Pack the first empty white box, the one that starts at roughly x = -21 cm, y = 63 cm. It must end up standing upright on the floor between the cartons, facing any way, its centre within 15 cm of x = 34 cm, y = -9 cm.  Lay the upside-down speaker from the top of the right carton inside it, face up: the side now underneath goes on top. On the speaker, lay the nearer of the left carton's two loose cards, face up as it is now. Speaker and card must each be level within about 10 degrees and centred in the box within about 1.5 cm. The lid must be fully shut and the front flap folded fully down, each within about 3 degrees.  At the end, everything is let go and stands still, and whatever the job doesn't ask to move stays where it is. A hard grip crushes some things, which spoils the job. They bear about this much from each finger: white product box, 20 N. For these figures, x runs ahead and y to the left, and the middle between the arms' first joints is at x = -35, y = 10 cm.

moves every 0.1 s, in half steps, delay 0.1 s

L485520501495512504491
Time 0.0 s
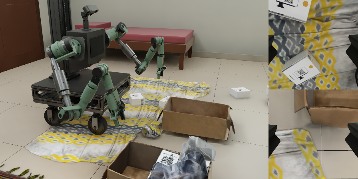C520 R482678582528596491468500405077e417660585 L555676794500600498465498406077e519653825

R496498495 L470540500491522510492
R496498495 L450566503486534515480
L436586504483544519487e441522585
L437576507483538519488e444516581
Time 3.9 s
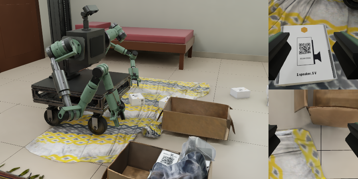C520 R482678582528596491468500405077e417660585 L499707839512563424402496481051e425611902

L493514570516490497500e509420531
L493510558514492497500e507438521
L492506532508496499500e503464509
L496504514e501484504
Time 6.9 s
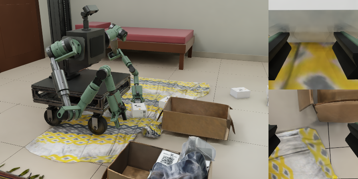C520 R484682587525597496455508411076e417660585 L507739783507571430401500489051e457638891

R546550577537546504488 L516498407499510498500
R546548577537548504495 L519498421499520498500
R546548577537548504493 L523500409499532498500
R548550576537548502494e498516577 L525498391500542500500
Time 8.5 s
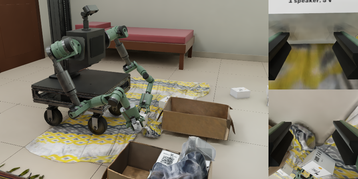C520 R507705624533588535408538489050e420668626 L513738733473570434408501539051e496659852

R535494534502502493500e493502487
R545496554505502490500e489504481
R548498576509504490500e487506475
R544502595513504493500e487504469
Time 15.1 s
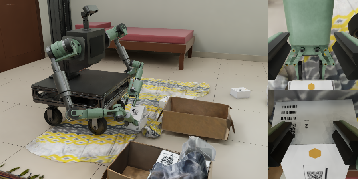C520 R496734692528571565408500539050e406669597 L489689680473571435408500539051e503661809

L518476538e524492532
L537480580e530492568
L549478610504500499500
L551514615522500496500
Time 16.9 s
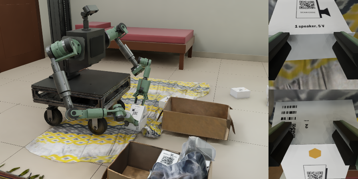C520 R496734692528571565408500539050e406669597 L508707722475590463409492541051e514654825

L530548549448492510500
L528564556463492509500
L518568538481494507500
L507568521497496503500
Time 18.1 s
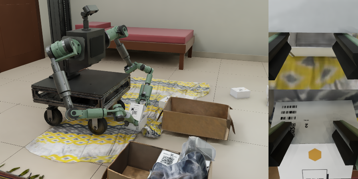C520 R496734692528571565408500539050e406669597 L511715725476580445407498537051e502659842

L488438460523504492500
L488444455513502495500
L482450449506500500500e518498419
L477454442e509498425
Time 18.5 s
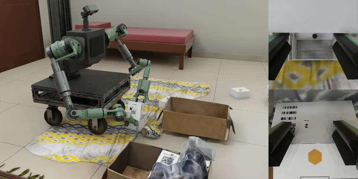C520 R496734692528571565408500539050e406669597 L507703715478587455408496538051e511657824

L474460437501502504500
L474466437
L472474432
L473482431498500501500
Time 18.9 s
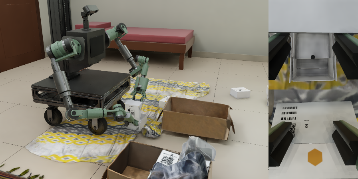C520 R496734692528571565408500539050e406669597 L501696702476586455408494538051e512656809

L474488439
L476494445
L481498452
L483500459
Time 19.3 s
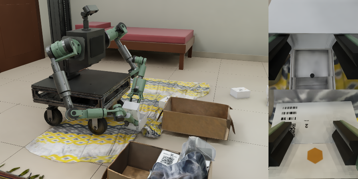C520 R496734692528571565408500539050e406669597 L497695691476586455408494538051e512655799

L501500502
L517498541
L535502581504500501500e525500570
L545504609506500500500e528498590
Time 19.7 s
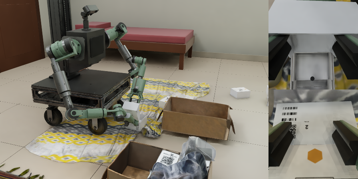C520 R496734692528571565408500539050e406669597 L499695696475586456408493539051e513655802

L540530613520502497500
L530556610535504496500
L518550576531504498500
L512538547525502498500
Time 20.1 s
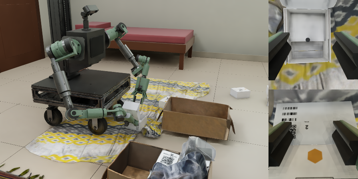C520 R496734692528571565408500539050e406669597 L505703717476593473409488539051e517653811

L505518520512500498500
hold
hold
hold
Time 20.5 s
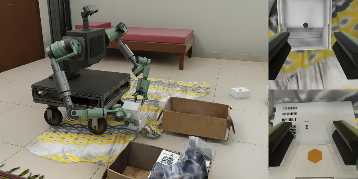C520 R496734692528571565408500539050e406668596 L507705721477595479408486538051e518653810

hold
R495482485499502498500 L500526500
R489466468 L500552500
R495446438489500500500 L501582502
R503432414482500498500 L502606499
R525428398471500495506 L502602499
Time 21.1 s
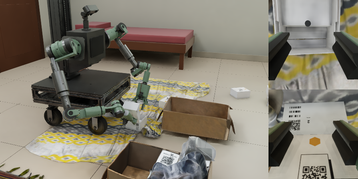C520 R495723681529574561409503540050e407665589 L508722720478595479408487538051e514655812

R544428389462502494506 L503586497
R553426386458502494509 L513562493
R555424385458502494507 L518540491
R556422389459500493509 L518518490500512500500
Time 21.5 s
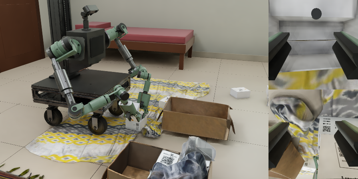C520 R504708657532588536409517538057e421657579 L510736719478595479408487538051e512657811

R554426388459500493507 L517504488500522500500
R554424388459502493509 L516498486500524500500
R556424389460502495507 L514498486500524500500
R556432389464502496508 L514498485500524500500
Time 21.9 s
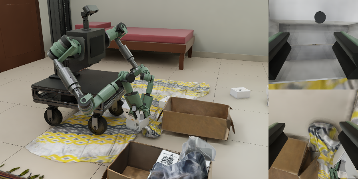C520 R515692633536593508411532532065e438645573 L513737717474595483417487554051e516653805

R560434388468502494506 L514498485500524500500
R561444385473502495506 L514498485500522500500
R561450385475502496505 L511498483500522500500
R561458385480502497505 L510496486500522500500
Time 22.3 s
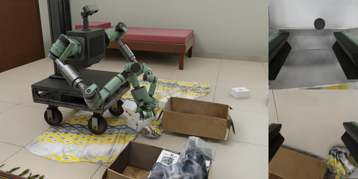C520 R528680608539591487412541524071e447634568 L516737713471595488428487568051e519649798

R564464386484502497500e508472480 L509494488500520500500
R566474386489502500500e504478486 L504468499500512500500
R568482387494502500500 L501444508
R569486384 L510414511
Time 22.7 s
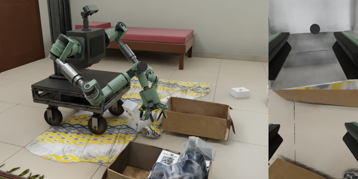C520 R542675583539590478412543521072e449627563 L516731713470595492435486575051e522645794

R569488389 L517392513
R567490389 L515412507
R569494389e525480510 L510442505
R567492396e533480520 L505470502
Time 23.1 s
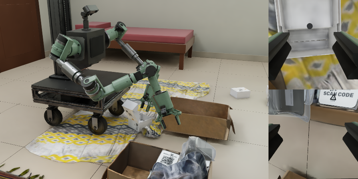C520 R556673561539589478412543521072e452620561 L518713714470595491435487575051e527642797

R562492400 L504492501
R545494429 L500500500
R532492453
R516496479
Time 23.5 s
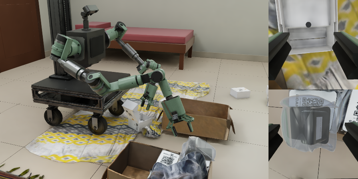C520 R567671541539589477413544522072e458614564 L519712715470595492435486575051e528641797

R505498496e503506509
Re500510506
hold
hold
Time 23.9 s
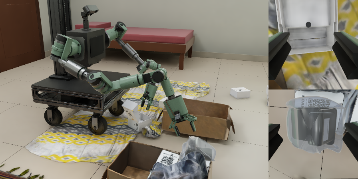C520 R569670540540589478413545522072e461613565 L519712715470595492435486575051e528641797

hold
hold
hold
R506518506 L502492495498494505500
R515536512500502500500 L504484492495486510500
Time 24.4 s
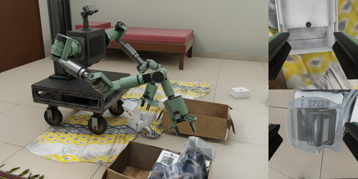C520 R570671541540589478413544522072e461614567 L519711715469595490435486574051e528641798

R522556520502502499500 L508472487492472520500
R528572526 L510462480490464527500
R525566517502502499500 L512458479490458531500
R521552505e520510539 L512452474489452536500
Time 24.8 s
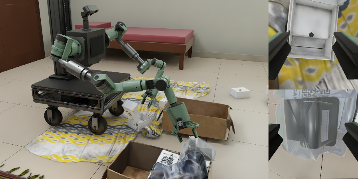C520 R575685546540589478414544524072e464616573 L521703711457586475421477557051e528642803

R518542498e521504535 L515454476489452536500
R515536499 L515456476486456533500
R508518497500500500484 L511462477488458532500
R502504499500500500484 L510466475490458531500
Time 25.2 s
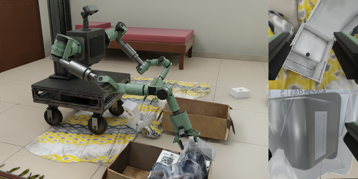C520 R576693543539589478413544525070e467617578 L524693705449571451414458529051e526646810

R500498500500500500477 L512470474491460529500
R501494502500500500490 L513472476490462527500
R500490500500500500479 L512476474490464525500
R500490500500500500480 L510480475490466527500
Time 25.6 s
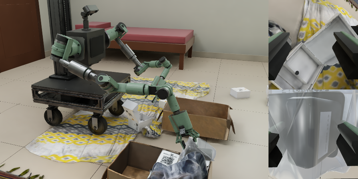C520 R577692544539589478413543523051e468617578 L527687700454556431419442507051e519653817

R500488500500500500470 L510482475492468526500
R500486500500500500471 L510484475492468524500
R496466501500502500473e496504501 L510488475491468522500
R491446503500502500475e495504498 L509490478493470522500
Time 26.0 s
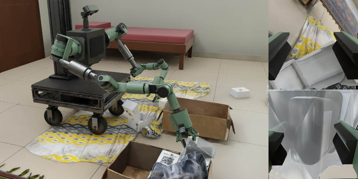C520 R576688545538590478413543523046e467617577 L530683694463543418431428493051e510659820

R480432526500502500475 L508490476493472522495
R468422547501502502475 L508492476492472520495
R459448582504504505490 L508494476494472519500
R453472614504506505490 L508494476493472522500
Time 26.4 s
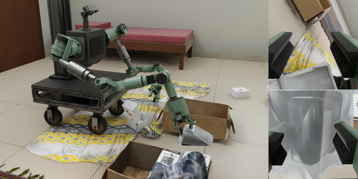C520 R571674552537590478413542525046e466619577 L532681690474534410444418485045e501664821

R452482629504506505490 L508494474492472520500
R448490629505506507490 L508494476494474519500
R448492629505506507490e508536559 L508494476492474520500
R450494630506506506490e510536571 L510494475492472520500
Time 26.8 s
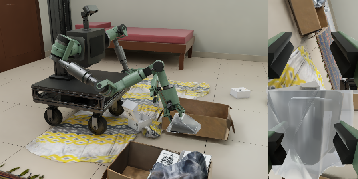C520 R559670582531593479413537533047e466626585 L534679683491525404464409479045e488669819

R448500635506506506490 L508496474495472521500e454512495
R449498632504508505490 L510494473492472520500e458508496
R449502631504508505490 L510494475491472518500
R447504633505506507490 L506496475495472521500
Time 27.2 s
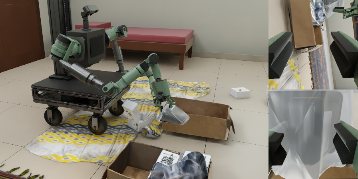C520 R549669607527594481414532539047e467631598 L537678679507521402481404478045e478671817

R445506632505506507490 L508494474494472519495e445506471
R469506575e499516551 L500494483495486510495e488500502
R494502519e498508518 Le515498518
Re498502501 Le521498518
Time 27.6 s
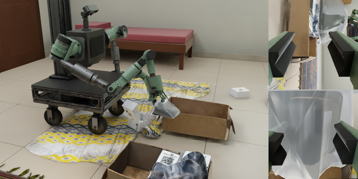C520 R541671628523596482414528543047e469635611 L537677674519519404495402480040e470672813

Re497502499 Le521498518
Re497502499 Le521498518
R477504555503502501490 L507498489496488508500
R477504555e496510537 L505498490497488510500e478502486
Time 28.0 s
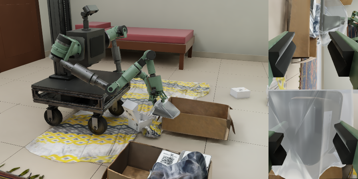C520 R540670630523596482415529545047e468635612 L540677674523518404498402481040e473672816

R493502522e499504515 Le516498516
Re501500502 Le527498522
Re500500500 Le526496520
Re500500500 Le526496519
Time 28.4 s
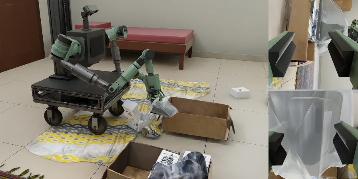C520 R538671635522596483414527544047e468636616 L539677673524518405500402481040e472672816

Re500500500 Le524496519
R478506550503504501490 L502498493497494503500
R478506550e496508537 L502498493498494505500e494500496
R492502520e499502515 L496496495e515498512
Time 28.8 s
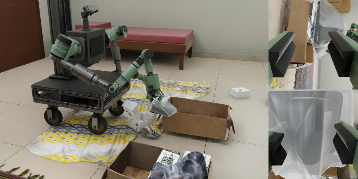C520 R536671640522596483415527546047e468637618 L539676673525517405501402483040e473672816

Re501498502 Le523496517
Re501498502 Le523496517
Re501498502 Le523496517
Re502498499 Le523496517
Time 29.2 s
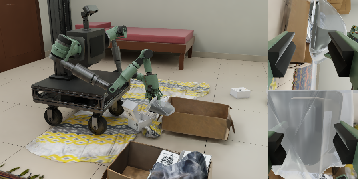C520 R535672641521596484415526546047e468637621 L539676672526518405503402483040e475671818

Re502498499 Le523496517
Re501500502 Le522496515
Re501498502 Le522496514
Re501498502 Le520496514
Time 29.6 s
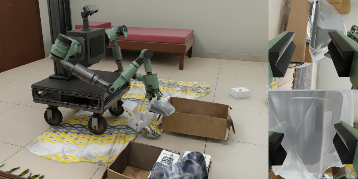C520 R535672641521596483415527546047e468637621 L539676672526517405503402483040e478671820

Re500498500 Le520496514
R478506552501504504490 L502498495498494505500
R468508573501504504490 L502498495498494505500
R473506562503500503490
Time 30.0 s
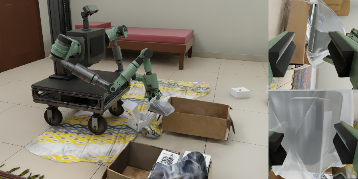C520 R533672647520597483416526547047e468637623 L539675672527517405504401484040e479670820

R487502530
R496500508
hold
hold
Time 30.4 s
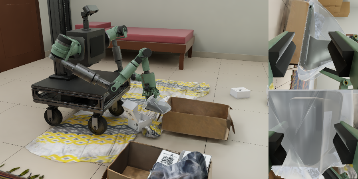C520 R530673652519597484415524547047e467638628 L539675672528517405505401484040e478671819

hold
hold
hold
L507510478492502496495
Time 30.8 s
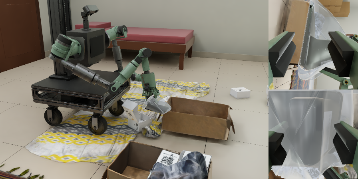C520 R530673652519597484415524547047e467638628 L539675672528517405505401484040e480670819

L515518459485506493495
L517522447485508493489
L524516441485508493493
L518508449492504494492
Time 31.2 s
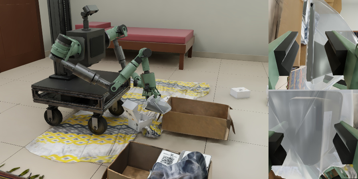C520 R530673652519597484415524548047e467638628 L542680663524506403501400494030e490667816

L515498459
L504498475500500500483
L500498494500500500485
L500500500500500500491
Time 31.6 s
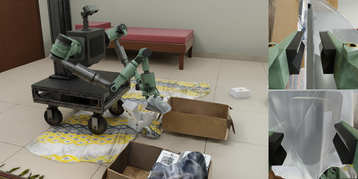C520 R530673652519597484415524547047e467638628 L545680656523504403499400496013e496665810

hold
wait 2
L500500500500500500492
L500500500500500500492
L500500500500500500492
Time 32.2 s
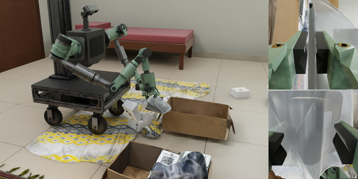C520 R530673652519597484415524548046e467638628 L545680656523504403499400496009e496665810

hold
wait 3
R500500500500500500514
R500500500500500500507
R500500500500500500506
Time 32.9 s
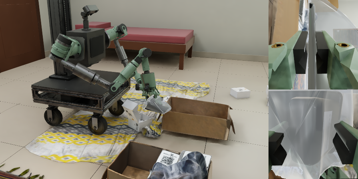C520 R530673652519597484415524548049e467638628 L545681656523504403498400495009e496665810

hold
hold
hold
R497488503500500500513
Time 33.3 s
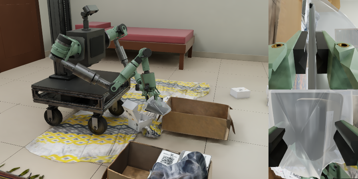C520 R530673652519597484415524548052e467638628 L544682656523505403498400494009e496665810

R495476504500500500513
R491450510500500500516 L493510509504502488492
R488430513500500500510 L486520520508504474492
R488436519504490501510 L485522535509508454492e509498537
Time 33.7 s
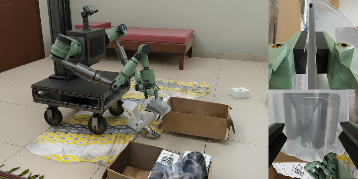C520 R529665653519597484416524548066e470634629 L544682657523505403492401493009e496665811

R489448523508482504507 L483526548515508440492e512496551
R492476526513474506506 L487514560517510428492
R496502531515466507500 L492504568516512424492
R498520530518464509500 L491502571516512418492
